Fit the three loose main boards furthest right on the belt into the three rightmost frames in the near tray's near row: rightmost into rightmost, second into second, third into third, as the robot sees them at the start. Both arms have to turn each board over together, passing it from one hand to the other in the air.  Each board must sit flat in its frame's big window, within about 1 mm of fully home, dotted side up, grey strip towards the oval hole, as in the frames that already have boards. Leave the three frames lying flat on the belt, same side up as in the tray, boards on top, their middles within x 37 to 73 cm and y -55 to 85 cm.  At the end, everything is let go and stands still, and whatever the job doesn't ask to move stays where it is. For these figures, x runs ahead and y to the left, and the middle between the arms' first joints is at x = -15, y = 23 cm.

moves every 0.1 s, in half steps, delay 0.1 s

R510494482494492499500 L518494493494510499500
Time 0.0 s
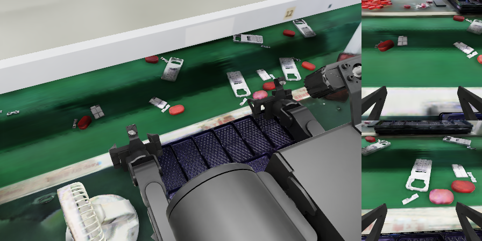C550 R567672420463537585592500540099e626667314 L459671371463538585592500540099e498667256

R523492467486486498500 L535486485488518501500
R540476463485484495495 L551472474486526502495
R553474460481482494495 L566472470482532501495
R546468470481482494491 L569470471485532504491
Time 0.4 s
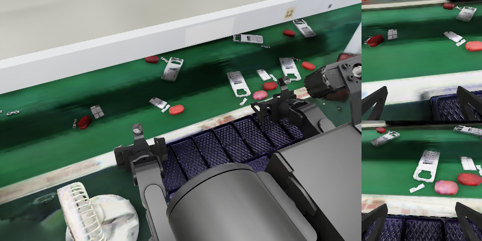C550 R569670412452549572585507552094e633665314 L468670366477550583597504525095e494666253

R542468479480484491491 L571472472486532502491
R527476492490492493491 L549482482491522500491
R523474503492492492491 L547482483492520503491
R520476500480488491491 L562488477485526500491
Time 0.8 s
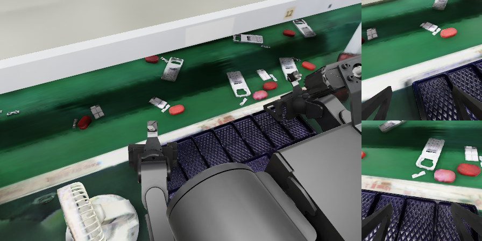C550 R574669407447562558580512559080e642662318 L478668362489559580599507508081e489664249

R520468513491492492491 L554484482491522500491
R516462524493496490491 L551484483493522501491
R512474516481492487491 L565490476485528500491
R509470524491494492491 L556488481491524500491
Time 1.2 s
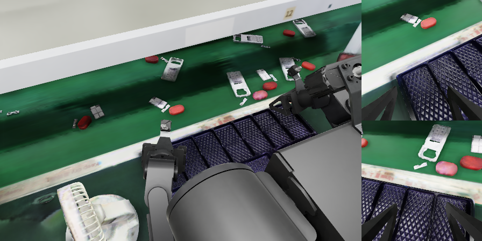C550 R577664408449573546576514563066e645659327 L490667357503568573599506490067e486663249

R509474534490496489491 L555484485495522502491
R506490531478496486495e527458588 L564490478488526501491
R505486539486498487500e537448590 L564486484492524499491
R510484546488496482500 L558484486494522499495
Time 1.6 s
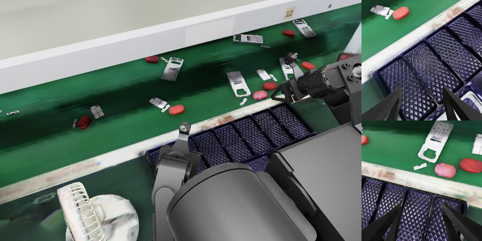C550 R578659414454580538575513564057e647653342 L501667353514574566597504475053e484663250

R504492545481498483500 L566486485493526501500
R497490551484500486500e504450585 L567486486496526500500e472496523
R501488553488502488500e512440582 L567486486496526498500e471496527
R514498552489502480500 L566492479492528503500
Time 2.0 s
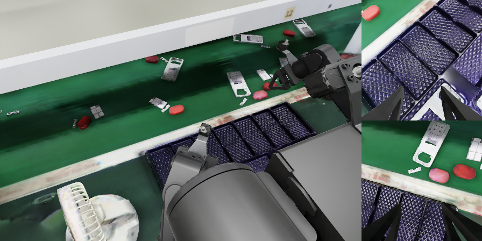C550 R577657422462588528575512565057e648645357 L514666349524579557591503459052e483663253

R504498550489504486500 L567492481493526501500
R502500551490506489500e495450561 L572490481496526498500e484500532
R503504552490506487500e497446557 L576488481496526498500e482500536
R517502560494508484500 L577492475496528500500
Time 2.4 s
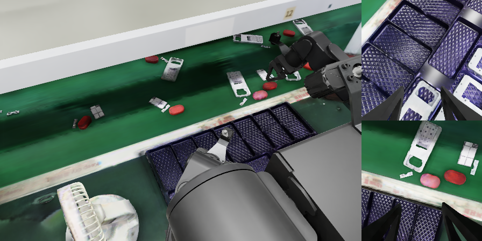C550 R576657431470593523577510563057e647636369 L527667344531583547583500444052e481663257

R513508565496512489500 L570494474497528501500
R512516567500514491500e489462541 L572496470497528501500e490500537
R510522566501514492500e489458539 L577492475498528499500e486500546
R513514536499506493500 L543492486502518501500
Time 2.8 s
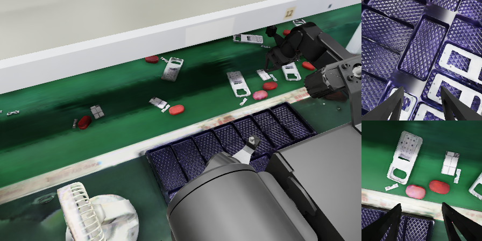C550 R576659443477594525581505558057e645629377 L542667337539585536570498429051e480664263

R524518539503512497500 L538496484502516501500
R524528550511516500500e505484509 L553502473499522502500e494500534
R526538555511520500500e500486511 L572502466499526502500e497500547
R523524532503512497500 L542498484503518503500
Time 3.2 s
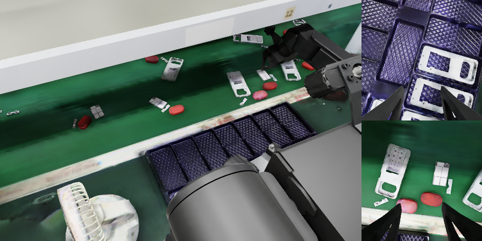C550 R578664452478591534586502551057e644626379 L551668332542586530560498420051e480664268

R522526529506512501500 L540502483502516501500
R516530538514512504500 L548510475501520503500
R521540531510514502500 L557514470499522502500e501500542
R513540519505512502500 L545514476497518501500e491496544
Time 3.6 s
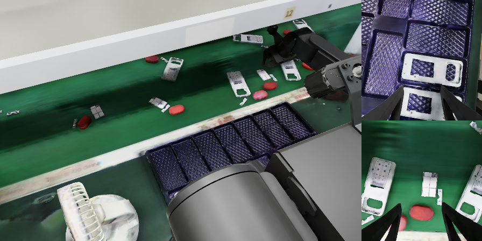C550 R581666460478587544589500545057e643626380 L560669326545586524551498414051e481665272

R506542511502508501500 L525518489503514503500
R504538511502506501500 L513524495501506503500
R504532511 L511528490499506502500e484492517
R506530507498504499500 L510524491499506502500e481490522
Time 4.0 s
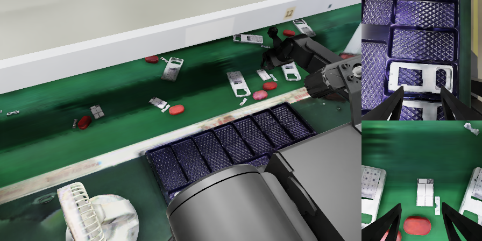C550 R582672463478585548591500542057e641628379 L566672324547585522545498411051e481664277

R507526505500504500500 L501522494501506507500
R502522505 L500518500503504503500
R501522503500504500500 L504516495
R503524503 L502518496498502504500e484492521
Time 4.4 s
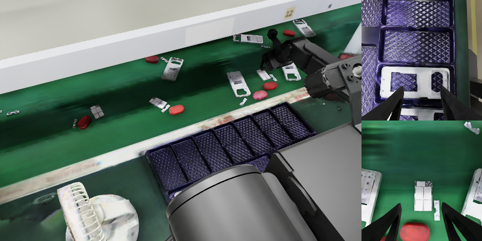C550 R582674465478584549591500541057e640629380 L567674324547586522542500409051e479664279

R502522501 L502518495e482490525
R504520500 L496512498501506503500
R503514499 L493508501
R501508498 L492506503
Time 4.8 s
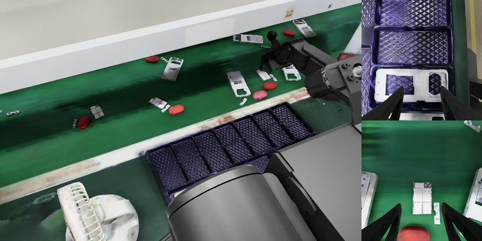C550 R582676465479584549592500540057e639629380 L567676323546586521541500409051e478663281

R501508498 L496504500
R501506498 L496504500
R501508498 L497504501
R501506498 L497504501
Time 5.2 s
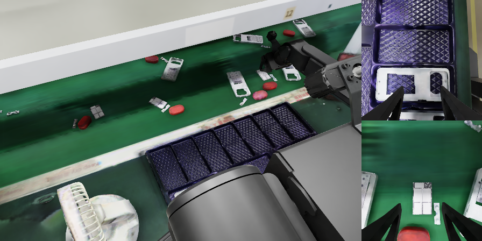C550 R582676465479584549592500540057e639630380 L567676323546586521541500409051e477663281

R501504498
hold
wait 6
R500516509500502500500 L503512499
R502530516499504502500 L504524500
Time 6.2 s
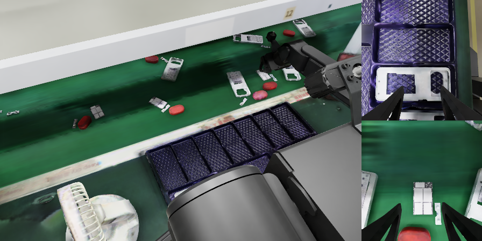C550 R582678466479584550592500539057e638630380 L568677323547586521541500409051e477662282

R501526512 L498524499
R498514514 L499524497
R493508521 L503522499
R492506523 L502524496e495496507
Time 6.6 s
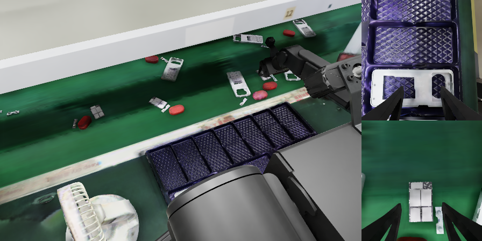C550 R583685467480585548593501537057e636631380 L568681324547586520540499409051e476662282

R491500520 L499522497e492496509
R495502515 L496518498
R495506511 L495514507
R495502511 L497512503
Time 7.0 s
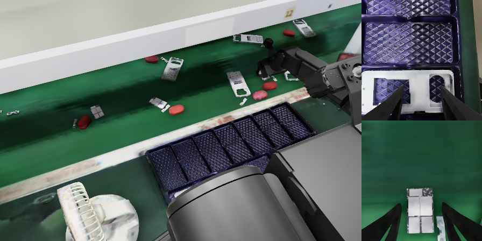C550 R582687469479585549593501537057e633631381 L569684322547586519540498408051e475661282

R495506507 L497512503
R497510503 L497512501
R497510501 L497508501
R498506499 L497504501
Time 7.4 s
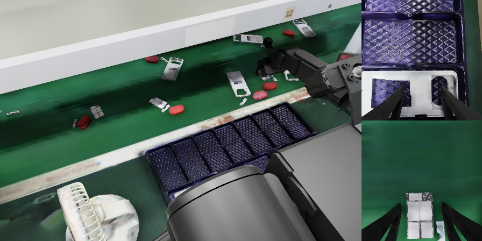C550 R581686471479584549593501537057e632631382 L568686323547586519540499408051e475661282

R497504501
R497504501
R497504501
R497502501
R497502501
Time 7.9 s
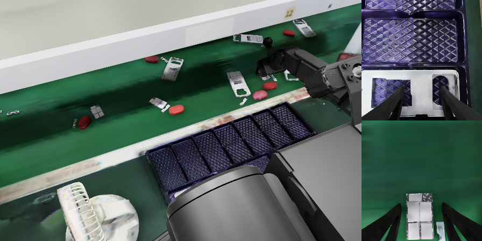C550 R581687471479584549593501537057e632631382 L568686323546586520540499408051e475661282

R497502501
R497502501
R497502501501500498495 L503500499500500500495
R497502501501500498495 L503500499500500500495
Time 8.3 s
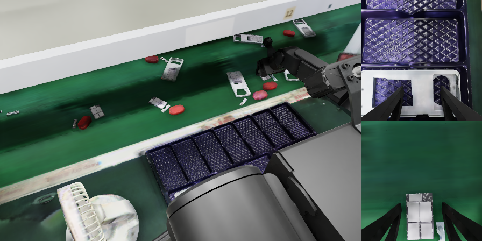C550 R582687471479584550593501537056e632631382 L568686323546586520540500408050e475661282

R494502499501498498491 L502500501500500500491
R495502498500498500491 L500500500500500500491
R493502497500498500491 L500500500500500500491
R493504497498498499491 L501500498500500500491
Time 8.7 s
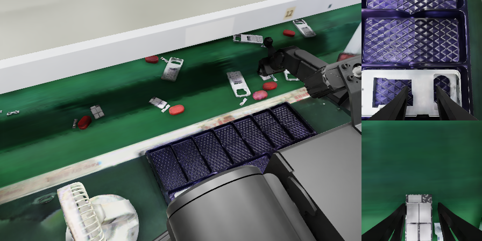C550 R582687471480584550593500536043e632631382 L568686323546586520540500408037e475661282

R493502497498498499491 L502500501500500500491
R495502498500500500491 L501500498500500500491
R496502498500500500491 L501500498500500500491
R495502498500498500495 L501500498500500500491
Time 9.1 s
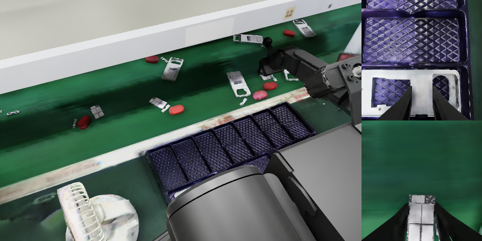C550 R582687471480584550593500537037e632630382 L568686323546586520540500408027e475661282

R495502498500500500495 L501500498500500500495
R496502498500500500495 L501500498500500500495
R495502498499498502506 L501500498500500500495
R496502498 L501500498500500500505
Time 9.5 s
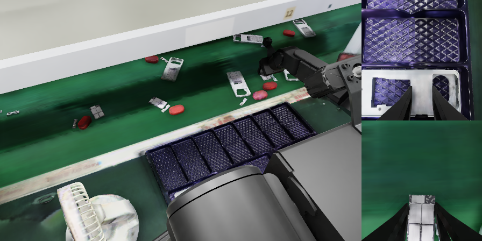C550 R582687471480584550593500537037e632630382 L568686323546586521540500408027e475661282

R496502498
hold
R497502497
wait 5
L501492503
L502484510
L502472510
L502460510
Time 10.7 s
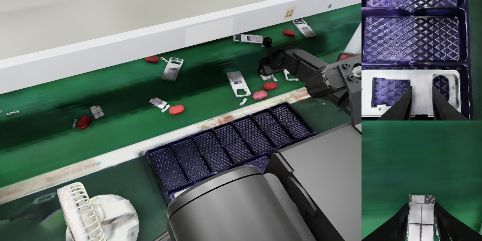C550 R581687471480584550593500537037e632630382 L567686323544588519540500408027e476662283

L503438512
L504424515504500495500
L508420541506498496500e510490572
L508424560507498499500e509482598
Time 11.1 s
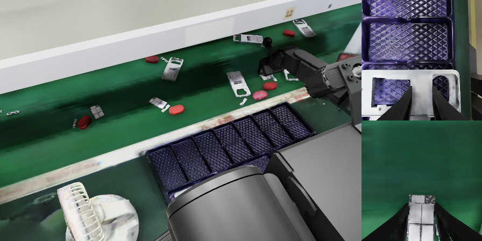C550 R581687471480584550593500537037e632630382 L568676323544588517542497409027e478662288

L502452580509502504500
L502478580505500504500
L492498588503496508500
L492498568502496505500e482458580
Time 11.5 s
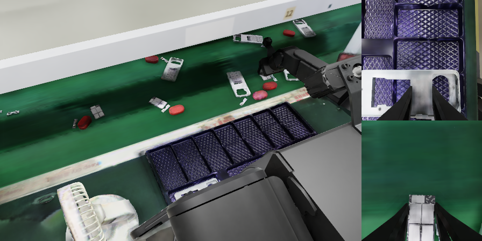C550 R581687471480584550593500537037e632630382 L569671336541589519541500409027e479658302

L484498567501498507500e470448583
L472504569503504512500
L467510584501498512500
L479504558499498506500e475450557
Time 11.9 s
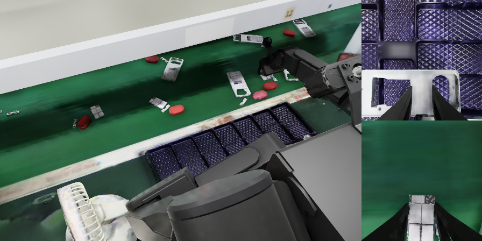C550 R581687471480584550593500537037e632630382 L565672346536591517540501409027e475650315

L468496562504496506500e463438560
L452496560502504510500
R496502498 L440502567500500511500
L450504554500496509500
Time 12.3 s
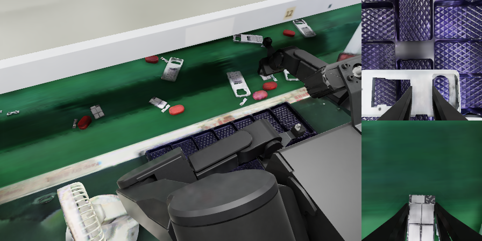C550 R581687471480584550593500537037e632630382 L560673356533593517539503408027e470641323

L451492553502496505500e459436534
L443486549501500503500e450424535
L417488564505500513500
L441494544501496507500
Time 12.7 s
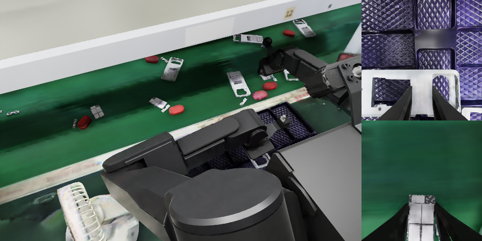C550 R581687471480584550593500537037e632630382 L550673363530594517538504408027e463632327

L450490539501496503500
L440482541501500503500e458438510
L416480557502496505500e449424511
L432484546503496508500
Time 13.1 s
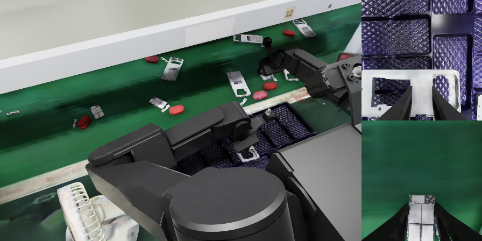C550 R581687471480584550593500537037e632630382 L540671369529594516537504407027e456625327

L444490532
L441488529500502500500
R496502498 L422484542
L431482544504492506500
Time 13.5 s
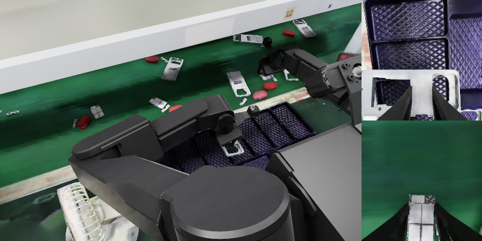C550 R581687471480584550593500537037e632630382 L530672373528595514535503406027e450618326

L439480539503492503500
L441478535
L423474545504496500500
L431478544504490500500
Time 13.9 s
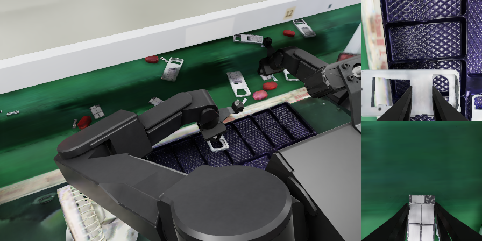C550 R581687471480584550593500537037e632630382 L519672377527595514535504407027e446613324

R497502497 L437480538503490499500
R497502497 L439480534503496497500
L422476544505494498500
L432476540504490500500
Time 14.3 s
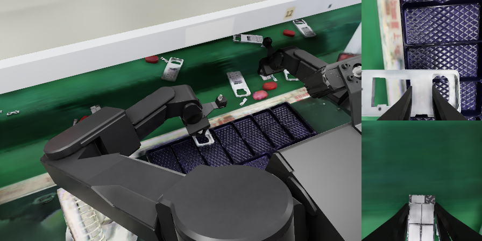C550 R581687471480584550593500537037e632630382 L509672381528595515536504407027e442609321

L437478540505490498500
L440478537506494492500
L421476546507490494500
L428478540504488500500
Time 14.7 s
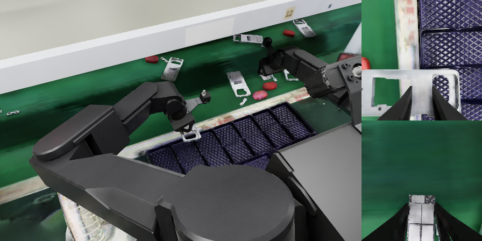C550 R581687471480584550593500537037e632630382 L498672385531594516539503408027e439606319

L432480540505488498500
L435482539507492494500
L418482547509488495500
L430478539507488499500
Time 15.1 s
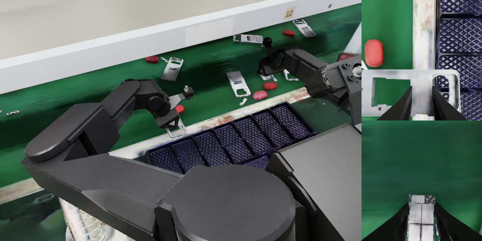C550 R581687471480584550593500537037e632630382 L488673389534592518542502409027e438604317

L431482537507488499500
L432486540510490493500
L416490546507486494500
L436486537505488498500
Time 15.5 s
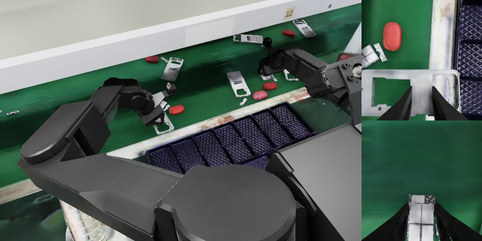C550 R581687471480584550593500537037e632630382 L476675393537590522547502412027e437603317

L439492539508488497500
L447498542510492491500
L435506544508486492500
L452496534506488496500
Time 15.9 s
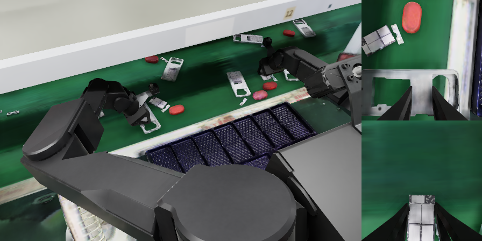C550 R581687471480584550593500537037e632630382 L465679397539588526552502415027e438603319

L471500527503492497500
L484504526505498498500
L488508527505496498500
L489506519
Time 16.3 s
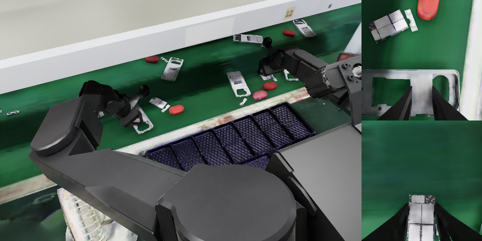C550 R581687471480584550593500537037e632630382 L461682400540587529555503416027e440604321

L485506513
L490500513
L497500512
L501500513e508508506
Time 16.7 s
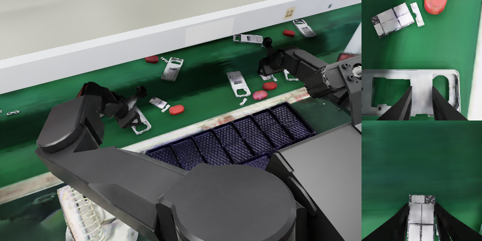C550 R581687471480584550593500537037e632630382 L459685401539587530556503417027e442605323

L501502512
L507500514505496493500
L507502510
L508502508
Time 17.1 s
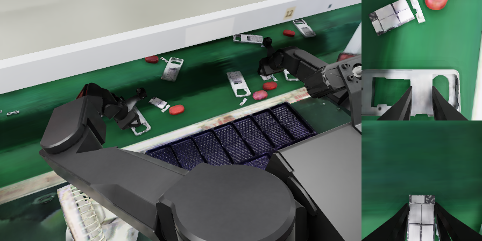C550 R581687471480584550593500537037e632630382 L459686401540587530555503417027e442606324

L508500508
L508500508
L508500508
L508500508
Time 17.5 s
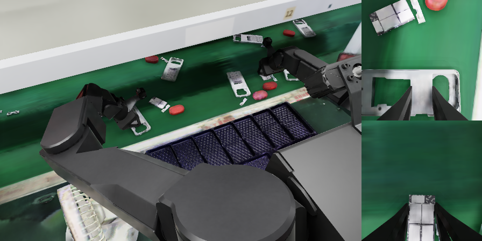C550 R581687471480584550593500537037e632630382 L459686401540587530555503417027e443606324

L508500508
L508500508
L509500508
R491486496 L508500508501500498524
R485472494 L509500508501500498524
R473448486505498502500 L502492510500500500516
R466426483515496506500 L493482512
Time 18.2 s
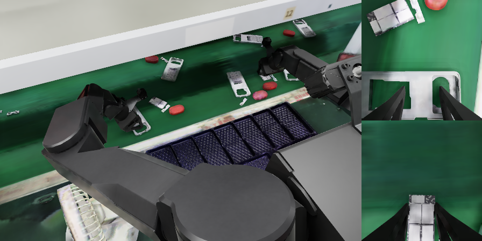C550 R579684469481585549593500536037e632631381 L459687401540587529555503417049e443607324

R456430472522492510500 L492470514
R462440468526492511500 L492460514
R467448466526492511500 L493452512
R465450465526494511500 L494440513506500496500
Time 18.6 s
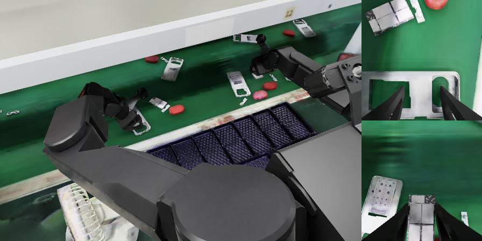C550 R568676461472577558591501542037e634635377 L460686401539588527555501417050e443606324

R461448463527492512500 L492432514509500495500
R459452464527492514500 L492434514509500495500
R459458460525492513500 L499438513509502489500
R451460457524492515500 L501440512511504485500
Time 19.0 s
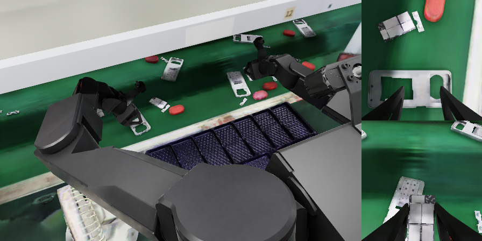C550 R560670454464564568589500546037e636641371 L460678401544585528554500416050e441604322

R449462456521490516500e493534466 L498446510511504485500
R452464455521490516500e494532464 L493452510511502485500
R456464457523492517500 L492458508510502487500
R461466459520492513500 L489466506509502489500
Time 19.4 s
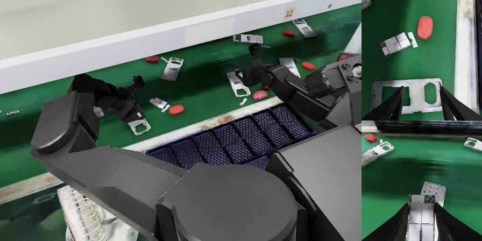C550 R549666445453549574585502553037e634647365 L464673401555577530550498414050e440603322

R458466455520490515500 L487468505509502489500
R454466451523488517500 L490466507507500488500
R457472453518488514500 L492466509507500490500
R458472451518488514500 L494464508509502489500
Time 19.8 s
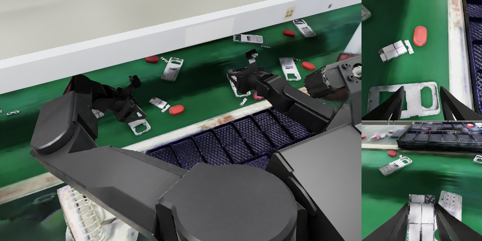C550 R540662436444534575581503559037e633651361 L465671399563571531548496412050e440603322

R458464451521488518500 L497464507510502487500
R463470455515488515500 L497466507509502489500
R464472453517486516500 L499466506509502489500
R461464454521486518500 L503462503509502484500
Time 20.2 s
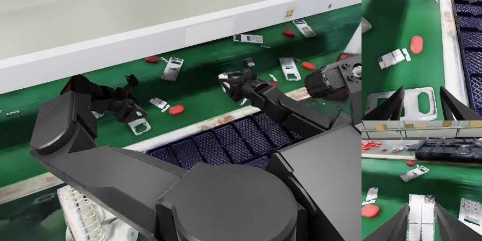C550 R532657427434517573574505567037e631654357 L466668399571563532545495411050e440602322

R471474461514490513500 L501466503507502488500e495476502
R466472459514486517500e489514480 L503466499507504488500e495476502
R463464455519482521500 L503462493508506486500
R480478471511490516500 L498466499508504491500
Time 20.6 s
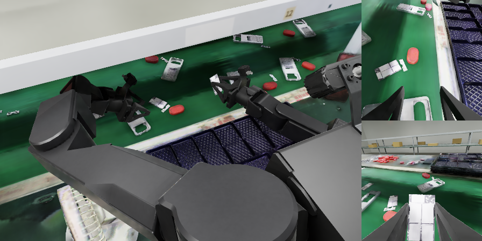C550 R522652417424500565565506576037e629656354 L469663398579552533542493409050e440601322

R482480477511490516500 L503462497507504488500
R471472466515484522500 L511454494510506482500
R463478460512480523500 L512452492511508479500
R465478465512478523500 L511452490510506478500e493478497
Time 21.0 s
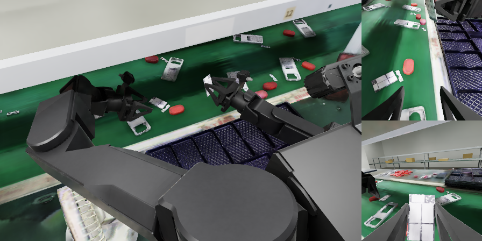C550 R516646409418482554554507584037e626657353 L472658396586540531537493407050e439601322

R471478476509478524500 L510454491509506480500e494476499
R470476483509480524500 L507456488510508482500
R470468489511480525500 L505454493510506482500
R470468489508478526500 L504458491509508484500
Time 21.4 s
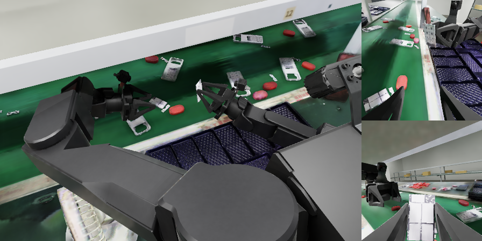C550 R509642401415463537536510593037e622657355 L476651394593523529532492405050e439600321

R476474496507478523500 L502460495509506484500
R477476498507480523500 L502460495507506484500
R478474501507480525500 L504460495508506482500e501474512
R476474500507478525500 L506460496508508482500e502474514
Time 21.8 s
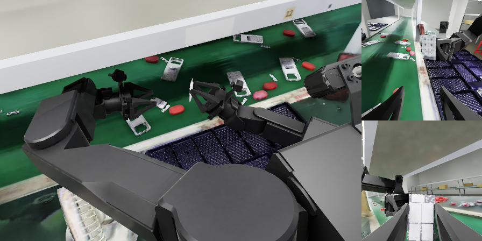C550 R503637396419445519516511598037e615655361 L477646392596507527527492404050e439599322

R478476506505478524500 L512456497507510484500
R479478508506478522500 L517454501511508481500
R483482510505482518500 L533456504508508482500
R486488511505488513500 L539470506505508489500
